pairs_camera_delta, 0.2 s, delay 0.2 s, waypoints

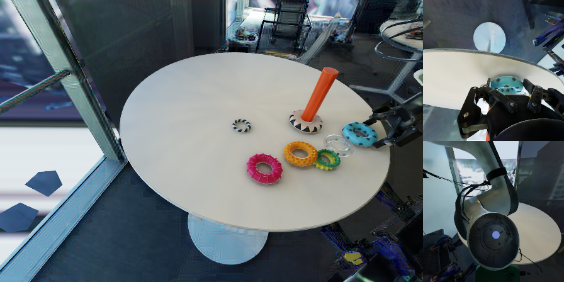R 494 -16 646, -54 53 65, -14 71 -69, 88. Camera 457, 2 -69 -72

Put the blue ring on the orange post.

position x=-4 y=+0 z=+1 rotation rx=+0.2 ry=+0.3 rz=-0.2
